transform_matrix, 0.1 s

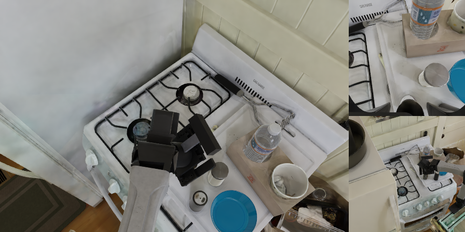R 348 95 142, 57 -34 -75, -51 -86 1, 68. Camera 148 9 815, 38 27 -88, 58 -82 1
matrix: 0.647 -0.507 0.570 0.348 -0.374 -0.862 -0.342 0.095 0.664 0.008 -0.747 0.142; gripper: 0.068

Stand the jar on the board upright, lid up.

matrix: 0.652 -0.507 0.564 0.340 -0.376 -0.862 -0.340 0.099 0.659 0.009 -0.752 0.154
